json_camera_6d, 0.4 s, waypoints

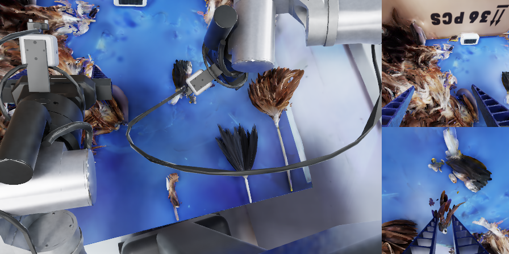R 67 -139 727, -16 11 98, -60 -80 -1, 25. L -234 -109 527, -21 -65 73, 97 -5 23, 103. Camera 711, 22 -23 -95
{"right": {"position": [0.067, -0.139, 0.727], "rotation": [-0.783, 0.592, -0.191, -0.602, -0.799, -0.011], "gripper": 0.025}, "left": {"position": [-0.234, -0.109, 0.527], "rotation": [0.112, -0.757, -0.644, 0.972, -0.053, 0.231], "gripper": 0.103}}

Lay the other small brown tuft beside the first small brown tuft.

{"right": {"position": [0.066, -0.138, 0.727], "rotation": [-0.983, 0.072, -0.171, -0.090, -0.991, 0.098], "gripper": 0.000}, "left": {"position": [-0.234, -0.109, 0.527], "rotation": [0.112, -0.757, -0.644, 0.972, -0.053, 0.231], "gripper": 0.103}}
